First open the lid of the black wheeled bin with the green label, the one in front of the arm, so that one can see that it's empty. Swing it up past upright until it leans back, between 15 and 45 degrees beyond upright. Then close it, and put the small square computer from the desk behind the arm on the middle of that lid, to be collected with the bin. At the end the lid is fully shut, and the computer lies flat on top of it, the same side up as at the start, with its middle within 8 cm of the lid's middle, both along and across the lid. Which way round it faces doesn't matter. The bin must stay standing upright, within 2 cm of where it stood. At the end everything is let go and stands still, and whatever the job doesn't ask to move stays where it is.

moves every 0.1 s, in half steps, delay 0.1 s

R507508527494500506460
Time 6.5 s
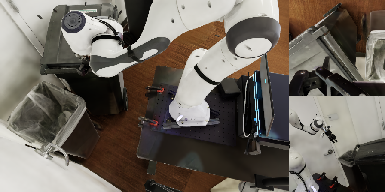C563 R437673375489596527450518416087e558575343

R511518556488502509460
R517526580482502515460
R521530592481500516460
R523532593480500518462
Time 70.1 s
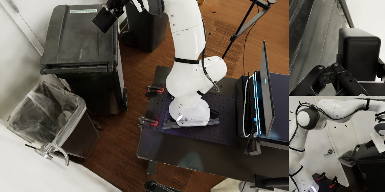C563 R436688472433543439469410470053e519609412

R384486507495532504490
R399486509495530504490
R397492508495530504490
R393496510495530504490
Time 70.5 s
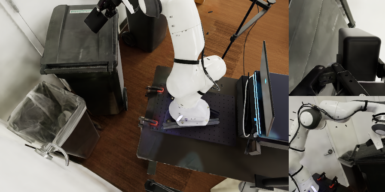C563 R423688471431544443467410471053e515609410

R383500511495530504490
R399502512493528503490
R395510511495528501490e476514497
R392516516495528501490
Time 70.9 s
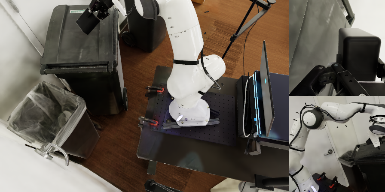C563 R412689469428544446466410472053e512610408

R387518520495528504490
R400514521495526504490
R411522523493524503490
R424526524493524503490
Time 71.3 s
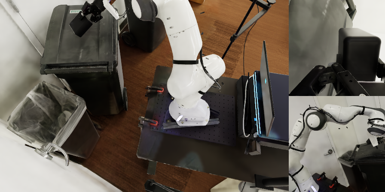C563 R400693467426545450464411473053e508613408

R432526527492522505490
R438524528494522506490
R443518529494522506490
R446514528495522504490
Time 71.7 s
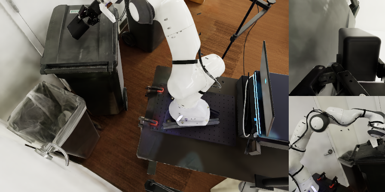C563 R397698467426545450463411473053e506616409

R449508525495520504490
R450506524495520504490
R450506524494520506490
R450508524494522506490
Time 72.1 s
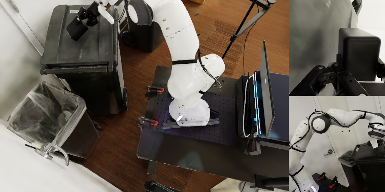C563 R394700467426546451463411473053e505619410

R455504524492522505490
R459502525495520504490
R464496525495520504490
R465494523495520504490
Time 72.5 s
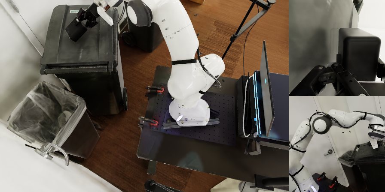C563 R393701467425545452463411474053e504620410

R467492524495520504490
R468494522493520503490
R471494517493516503490
R478496513496512502490
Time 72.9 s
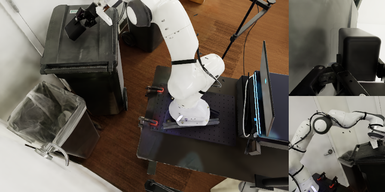C563 R390701469422544455463410477053e503620410

R488498509496506502490
R496498507
R501498505
R502498504
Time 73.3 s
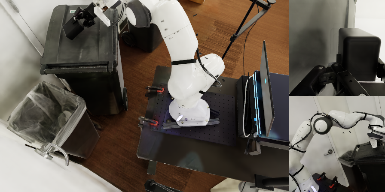C563 R388701470421543457463410479053e503621409

R503498502
R504504500
R504510500
R504514500
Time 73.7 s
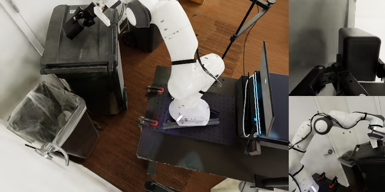C563 R388701470421543457462410480053e502621410

R503518499
R503520499
R503518499
R503518499
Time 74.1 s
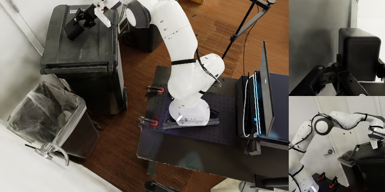C563 R388704470421543457462410480053e502622410

R503520499
R500500500500500500490
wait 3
R493490496502500501535
R486480492502498501535
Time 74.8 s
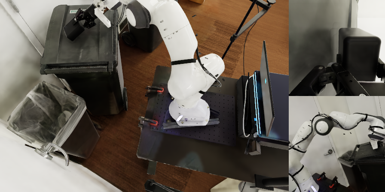C563 R388703470421543457462410481053e502622410

R491494492502498501535
R501516494501498498528
R513540494504498493519
R520558498505498489510
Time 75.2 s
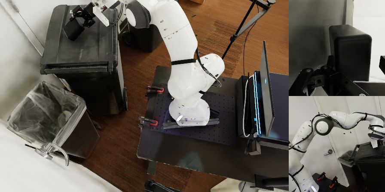C563 R386701471420541457464409480087e502623410

R530560504506498487500
R540556508508498486500
R551548512507498488500
R561542518507496488500
